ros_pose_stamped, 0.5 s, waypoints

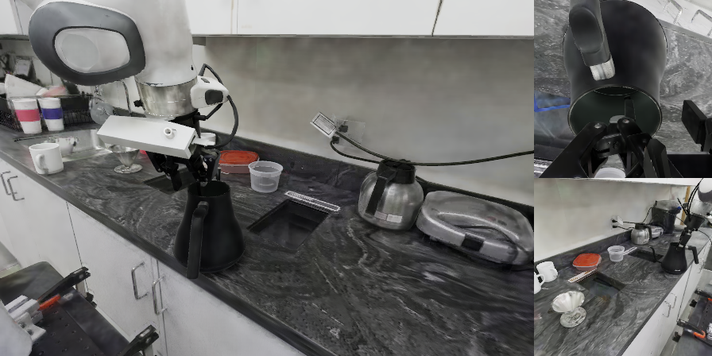R 340 -89 154, 25 13 -96, -33 94 4, 48. Camera 16 -470 380, 79 49 -38, 55 -83 7
pose: {position: {x: 0.3398, y: -0.0891, z: 0.1542}, orientation: {x: -0.164, y: 0.976, z: 0.043, w: 0.137}}
gripper: {position: 0.0484}

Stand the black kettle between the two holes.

pose: {position: {x: 0.3452, y: -0.0857, z: 0.1409}, orientation: {x: -0.172, y: 0.972, z: 0.048, w: 0.150}}
gripper: {position: 0.0481}
